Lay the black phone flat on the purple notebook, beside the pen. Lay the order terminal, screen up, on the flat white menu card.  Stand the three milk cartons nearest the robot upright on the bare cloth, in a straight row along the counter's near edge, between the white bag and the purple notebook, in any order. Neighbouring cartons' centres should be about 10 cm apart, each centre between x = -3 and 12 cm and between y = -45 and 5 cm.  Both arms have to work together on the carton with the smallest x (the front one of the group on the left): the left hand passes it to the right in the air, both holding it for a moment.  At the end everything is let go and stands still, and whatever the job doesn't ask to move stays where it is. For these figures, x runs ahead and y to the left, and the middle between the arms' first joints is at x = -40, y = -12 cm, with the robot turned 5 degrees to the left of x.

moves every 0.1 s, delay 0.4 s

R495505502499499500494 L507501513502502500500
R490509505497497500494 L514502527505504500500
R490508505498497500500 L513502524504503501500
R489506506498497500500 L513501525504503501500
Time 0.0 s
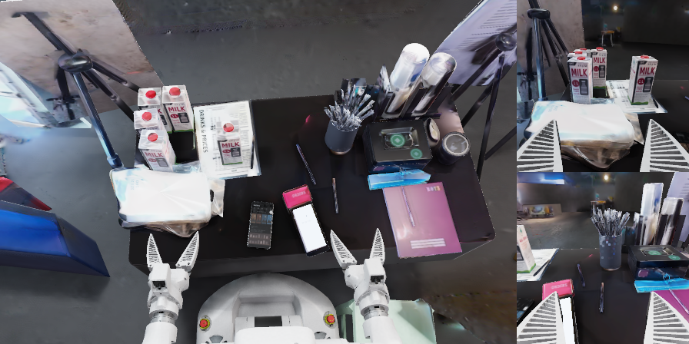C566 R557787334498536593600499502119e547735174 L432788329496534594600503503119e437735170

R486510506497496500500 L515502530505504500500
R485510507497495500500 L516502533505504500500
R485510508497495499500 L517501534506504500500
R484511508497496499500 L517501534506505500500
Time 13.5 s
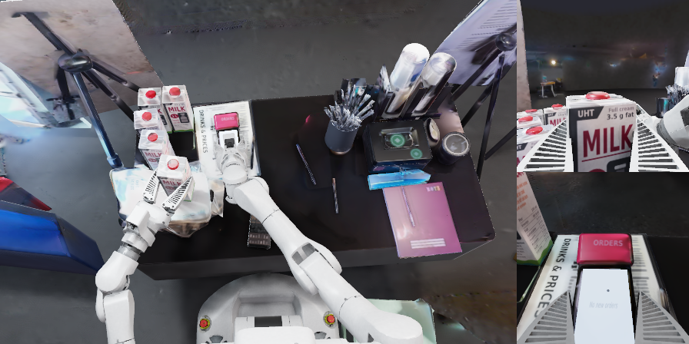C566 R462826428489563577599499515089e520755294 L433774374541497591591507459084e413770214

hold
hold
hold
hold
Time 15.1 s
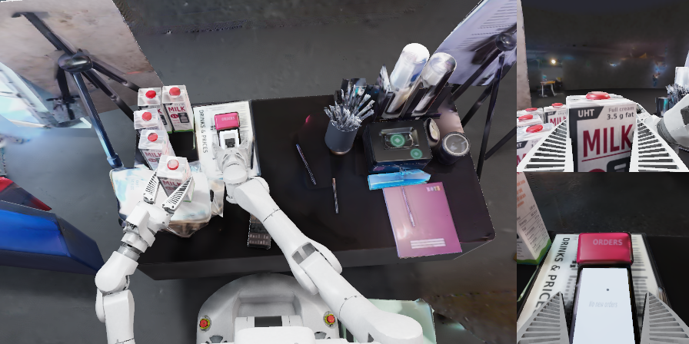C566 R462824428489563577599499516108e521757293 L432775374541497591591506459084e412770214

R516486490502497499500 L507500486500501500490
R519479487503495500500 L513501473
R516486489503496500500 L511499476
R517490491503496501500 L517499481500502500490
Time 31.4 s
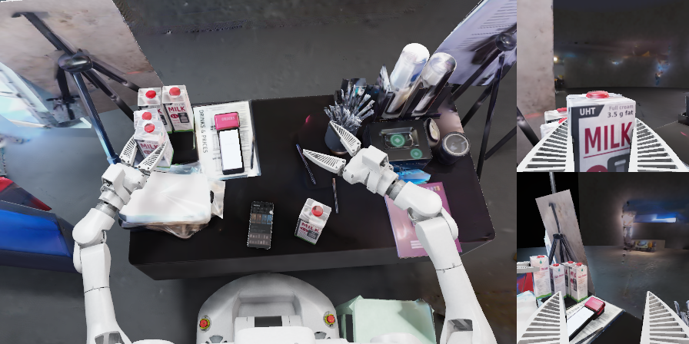C566 R532759392428511568568498573108e606764255 L411776405542498591591506459082e395765246

L498493501
L499494501
L499495501
L499496500
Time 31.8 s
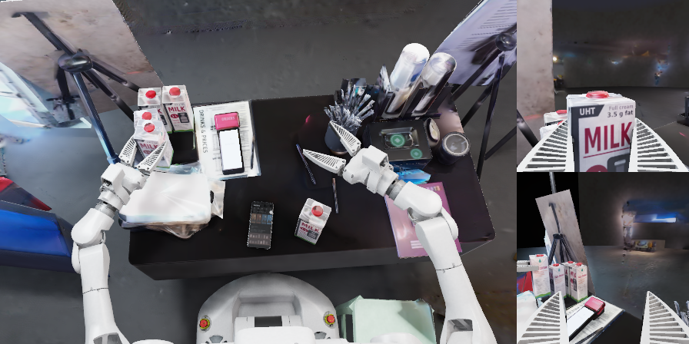C566 R532759392428511568568498573108e606764255 L411777404541499591591506459082e395764245

L499497500
L500498500
hold
hold
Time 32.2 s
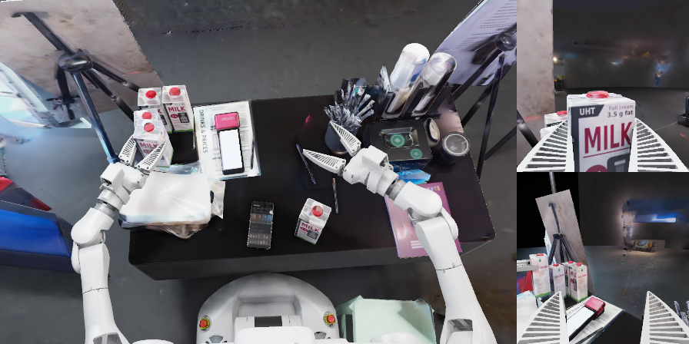C566 R532759392428511568568498573108e606764255 L411776405541499591591506459081e395764245

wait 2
R492498495500500501511 L508494489501501500490
R484496490500500501511 L517487479501503500490
R487497491500500501507 L516493481
R486498490 L516497481498502499490
R483496488500500502500 L519493477498502499490
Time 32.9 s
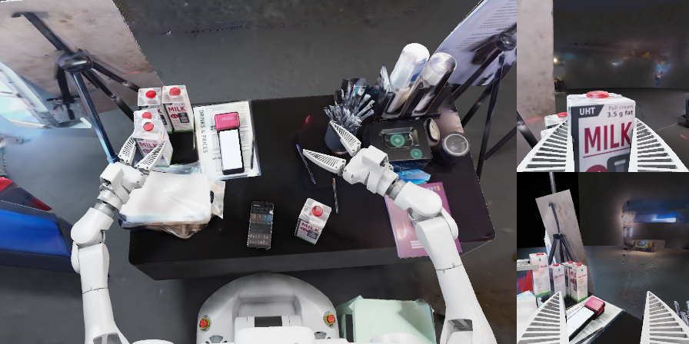C566 R531758391428511568568498573113e605764254 L412774404542497591591507459081e395764244

R481496486 L522491474499503499490
R481497487500500502500 L522493474499503500490
R479496486500500503500 L523492475499503500490
R479497486 L524492476499503499490
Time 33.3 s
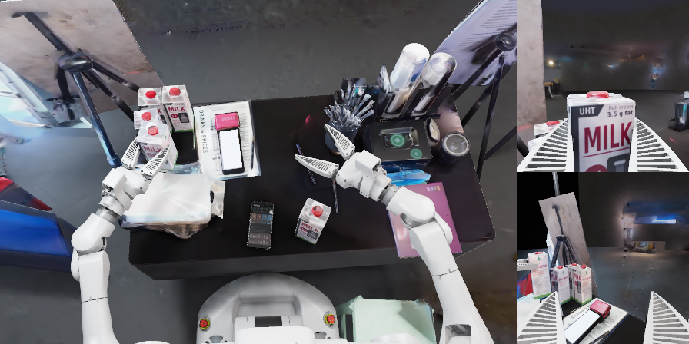C566 R524757387427509568568499573118e604765251 L419768396545496589589506456081e395764236

R478499485499500502500 L525492478499503499490
R477498485500500502500 L526491480499503499490
R478499485500499502500 L526490481499503500490
R479498485500499502500 L527489483499503500490
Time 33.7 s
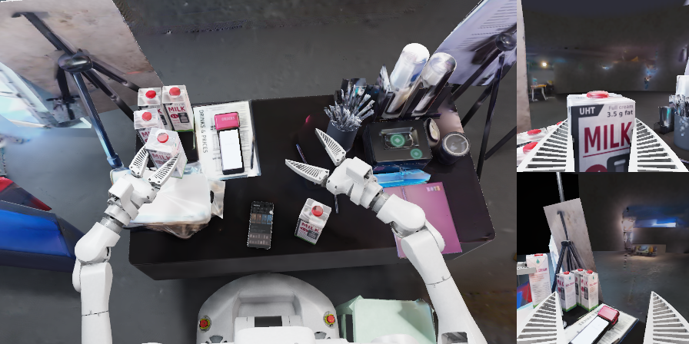C566 R517754382427506569569500573118e603767247 L428762386548495587587506452081e395763228

R478497485500500502500 L529489485499503499490
R478497486500500502500 L528489486499503499490
R478498486500500502500 L530490489499503500490
R478498486 L533490490499504500490
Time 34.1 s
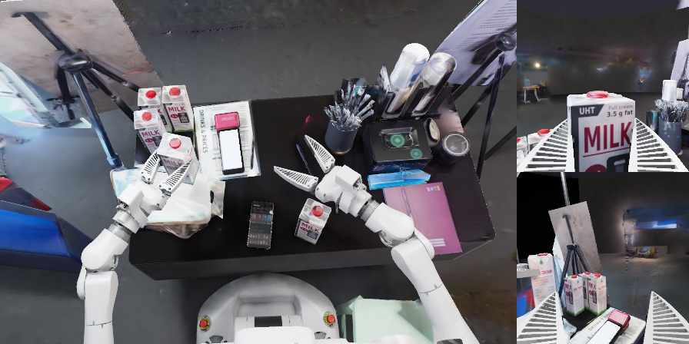C566 R510753376427504568568502573118e601769244 L439756379552495585585506448080e396762223

R479497486500500502500 L532489491499504499490
R479497486e489506490 L532489494499503499490
R479497485500500502500 L533488496500503500490
R480497486500500502500 L532487496500503500490
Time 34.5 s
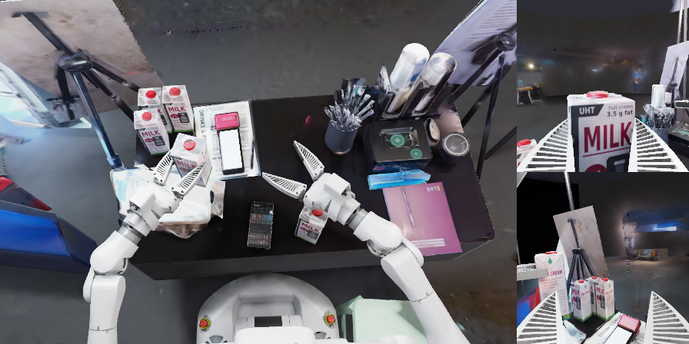C566 R501750370427502569569503573118e598770240 L450750375555494583583506445080e396762221

R482498487500500502500 L532487497500503500490
R483497488 L534487497500503500490
R484496489501500502500 L532487497500503500490
R486498498 L528492490
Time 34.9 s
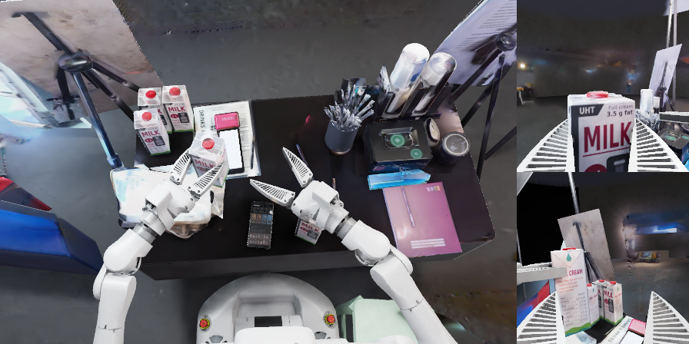C566 R494749365427500569569505573118e595772237 L463744374559494581581505442080e397763224

R489499505 L524499485
R492499509 L520503485
R494500507 L515505489
R495500506 L512504491
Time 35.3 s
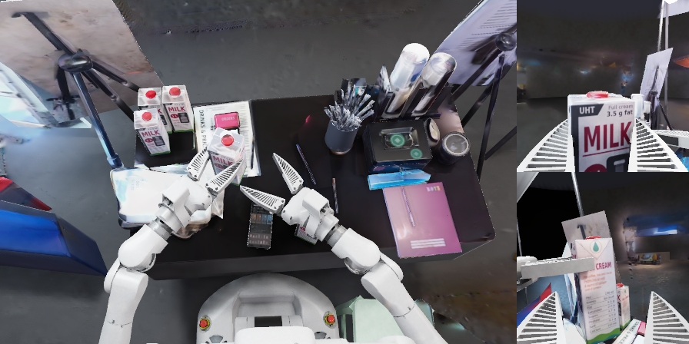C566 R487748361427497568568506573118e592773236 L476739372561493579579505439080e397764228

R495501505 L510505492
R496501505 L508505494
R496501504 L506504495
R497501503 L505504496
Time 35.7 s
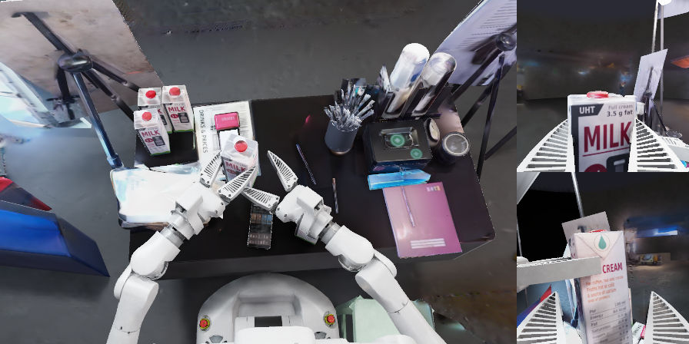C566 R485748363427497568568506573118e590775239 L483738367562493578579505438080e398765227

R497501502 L505505496
R497502502 L505504496
R497502503 L505504497
R498501503 L505504497
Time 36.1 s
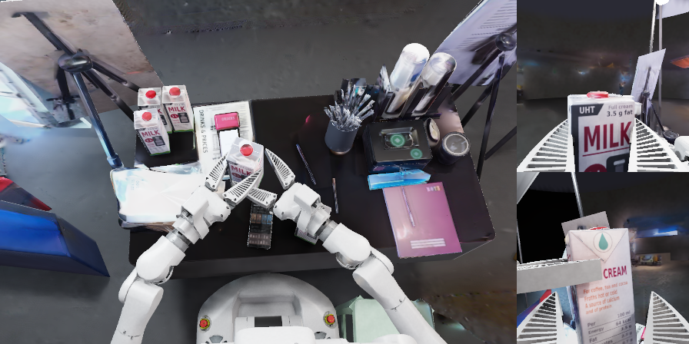C566 R483747365427497569568506573118e589775240 L485738365562493578579505438080e399765226

R498501502 L502504498
R499502500 L501504500
R499502500 L500504501
R499502500 L500503500
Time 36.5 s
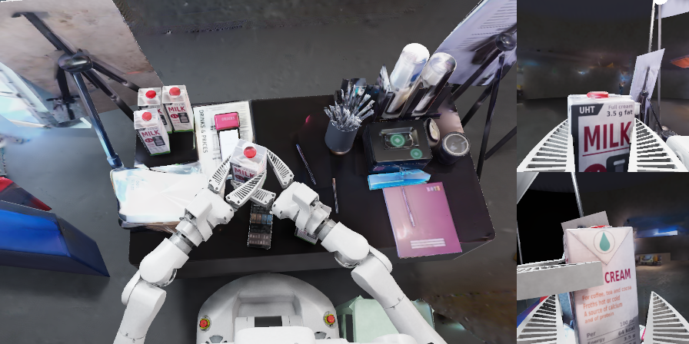C566 R483747366427497569568506573118e589776241 L487739364562493578579505438080e399765225

L500504501
L500503501
L500503500
hold
hold
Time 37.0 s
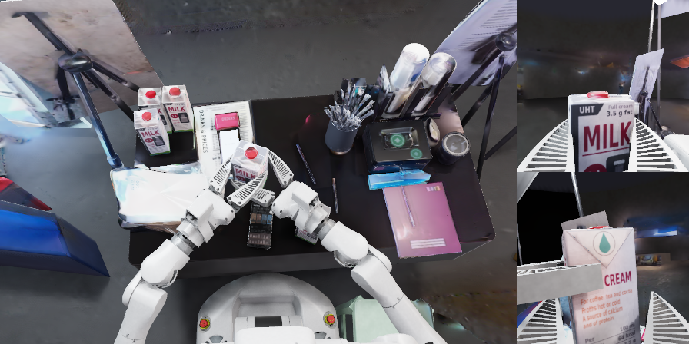C566 R482748366427497569568506573118e589776242 L488739363562493578579505438080e399765225

hold
hold
R500500500500500500460
R500500500500500500460
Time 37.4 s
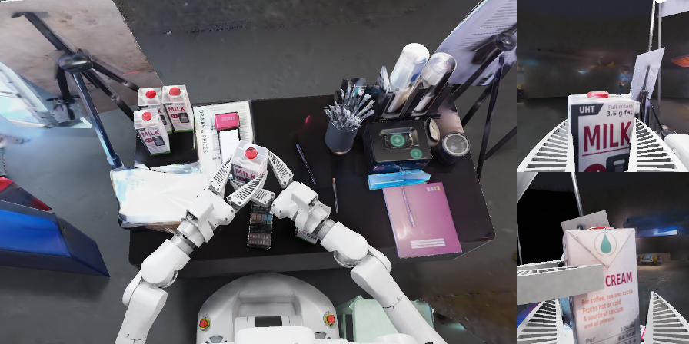C566 R482748366427497569568506573118e589776242 L488739363562493579579505439080e399765225

R500500500500500500460
R499499499500500500460
R499499500500500500460
R500500500500500500460
hold
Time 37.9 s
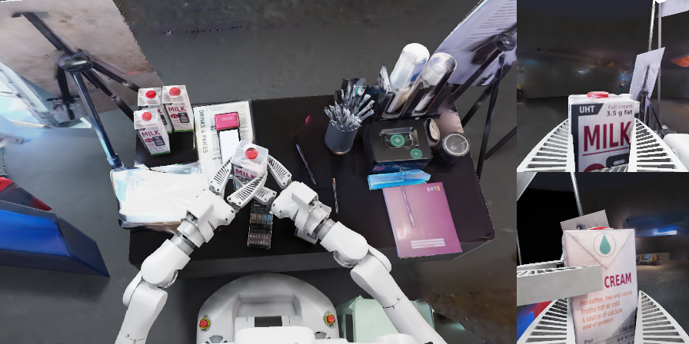C566 R483748366428497569569506572088e589776242 L488740363562494578579505439079e399765225

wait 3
L500500500500500500540
L500500500500500500540
L500500500500500500536
R500496500500500500460 L500503500499500500510
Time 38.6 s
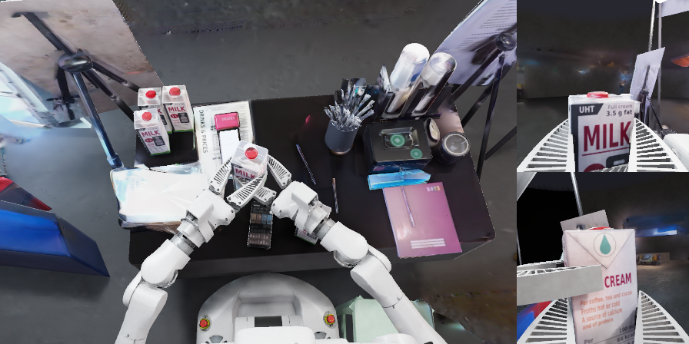C566 R482748366428497569569506572088e589776242 L488740363562494579579505439079e399765225

R500496500500500501460 L500503500
R500495500501500501460 L500502500
R500494500
R500498500
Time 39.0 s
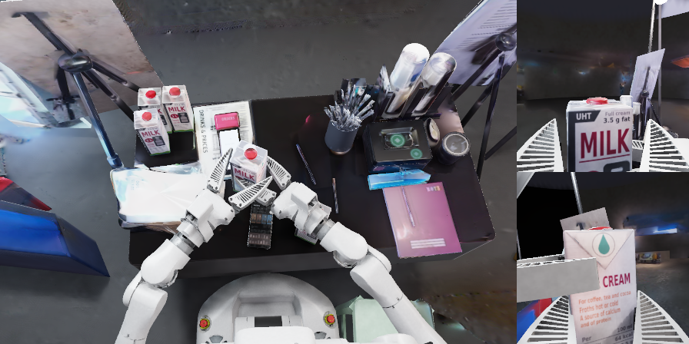C566 R482750366428499569569506572085e589776242 L487739363561493579579505439118e399765225

L490501489
L480502479
R513499506 L473507480499499500500
R526499513 L469513487499498500500
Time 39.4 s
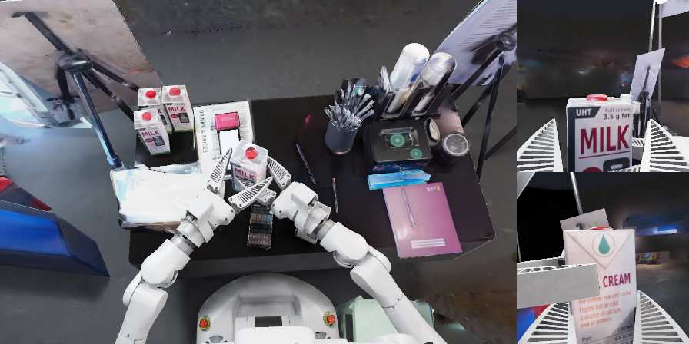C566 R482749366428498569569506572085e589776242 L487739363561493579579505439118e399764222

R527501514 L473512492499497500500
R527502505 L475515502499496500500
R533501499500499499490 L475517509500496500500
R537503498 L473518513500496500500
